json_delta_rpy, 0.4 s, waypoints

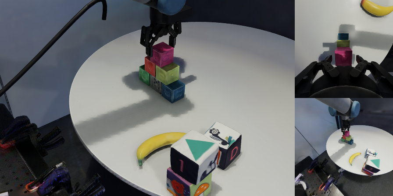R 681 89 151, -1 0 -100, -100 0 1, 85. Camera 40 -646 719, 49 62 -62, 78 -62 0

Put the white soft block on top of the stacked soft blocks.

{"arm": {"position": {"x": 1.5, "y": -0.5, "z": 37.2}, "rotation": {"roll": 0.3, "pitch": -0.6, "yaw": 0.0}}}
